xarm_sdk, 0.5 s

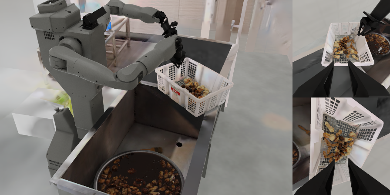R 602 241 237, 9 36 -93, 30 88 36, 34. L 511 447 313, 66 -43 -61, -55 -84 -1, 39. Camera 968 -1457 1149, -28 78 -56, 94 34 0
right.set_servo_cartesian([601.5, 240.5, 236.5, 158.6, -1.6, 161.8])
right.set_gripper_position(323)
left.set_servo_cartesian([511.1, 447.4, 313.4, -179.2, -52.4, -33.9])
left.set_gripper_position(370)

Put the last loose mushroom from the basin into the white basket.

right.set_servo_cartesian([600.5, 241.0, 234.8, 158.7, -1.7, 161.8])
right.set_gripper_position(328)
left.set_servo_cartesian([511.2, 447.3, 313.3, -179.3, -52.4, -33.8])
left.set_gripper_position(379)
